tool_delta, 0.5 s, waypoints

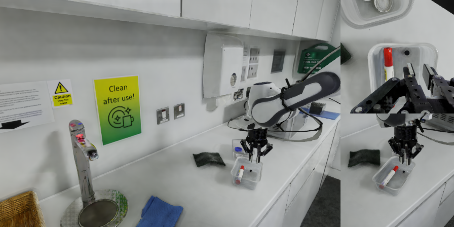R 371 449 734, 5 100 3, 86 -3 -50, 20. Camera 523, 0 30 95, 100 1 0

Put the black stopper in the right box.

R503492498503500500499
